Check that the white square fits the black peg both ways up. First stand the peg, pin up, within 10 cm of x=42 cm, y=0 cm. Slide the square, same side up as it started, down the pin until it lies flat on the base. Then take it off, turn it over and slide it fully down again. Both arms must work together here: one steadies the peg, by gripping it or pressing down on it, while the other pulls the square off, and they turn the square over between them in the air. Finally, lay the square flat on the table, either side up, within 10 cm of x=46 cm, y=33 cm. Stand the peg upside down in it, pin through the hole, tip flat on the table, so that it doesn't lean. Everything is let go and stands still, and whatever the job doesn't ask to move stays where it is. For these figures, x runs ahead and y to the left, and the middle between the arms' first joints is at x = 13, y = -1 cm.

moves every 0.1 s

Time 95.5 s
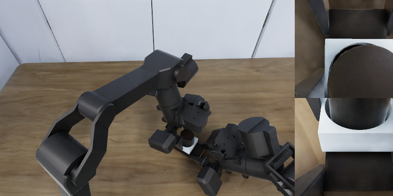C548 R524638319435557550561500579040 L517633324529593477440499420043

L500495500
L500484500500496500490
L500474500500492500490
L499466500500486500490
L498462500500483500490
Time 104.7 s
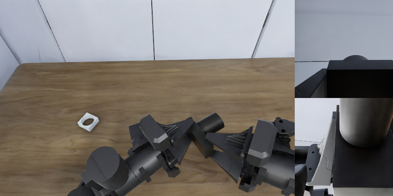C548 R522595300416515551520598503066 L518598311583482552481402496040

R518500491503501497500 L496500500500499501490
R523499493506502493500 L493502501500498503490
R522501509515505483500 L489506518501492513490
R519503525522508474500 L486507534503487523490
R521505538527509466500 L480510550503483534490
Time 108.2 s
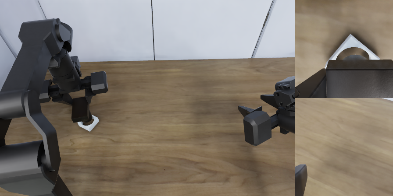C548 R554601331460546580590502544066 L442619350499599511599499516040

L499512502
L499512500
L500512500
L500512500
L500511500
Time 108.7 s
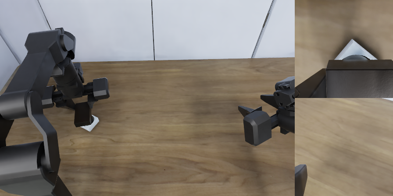C548 R554601331460546580590502544066 L442625351499599511599499516040

L500507500
L500504500
hold
hold
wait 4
L500500500500500500531
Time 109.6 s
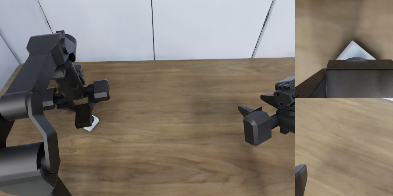C548 R554601331460546580590502544066 L442627351499599511599499516040

L500500500500500500531
L500499500500500500530
L501500500499500500509
L500498500
L499497500
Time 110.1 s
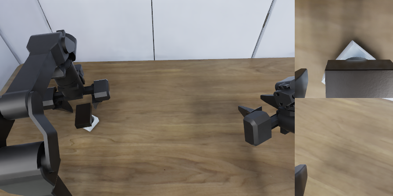C548 R554601331460546580590502544066 L442626351499599511599500516069

L500489499
L501480497
L497471494505503501500
L492467491509505501500
L482466487518512502500
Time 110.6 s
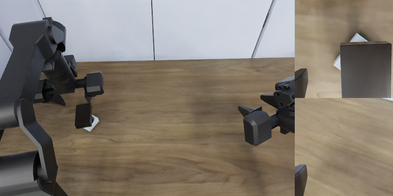C548 R554601331460546580590502544066 L440616349498599517599500513069

L476467483525516502500
L476472483525516503500
L479477485522514502500
L488486491514509501500
L494493496507505501500
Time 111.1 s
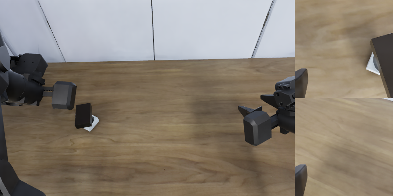C548 R554601331460546580590502544066 L430603341504585552599503488069

L500498499
hold
hold
hold
hold
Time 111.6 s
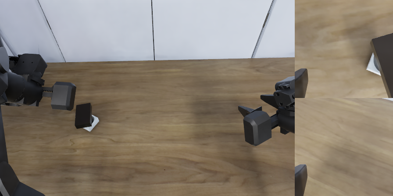C548 R554601331460546580590502544066 L429603341504585553599503488069

hold
hold
hold
hold
hold
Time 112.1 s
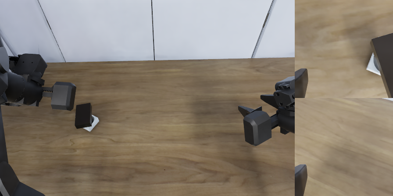C548 R554601331460546580590502544066 L429603341504585553599503488069

hold
hold
hold
hold
hold
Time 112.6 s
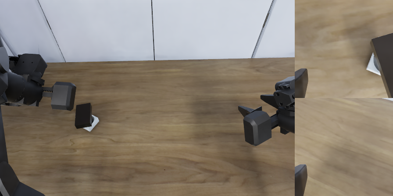C548 R554601331460546580590502544066 L429603341504585553599503488069

done
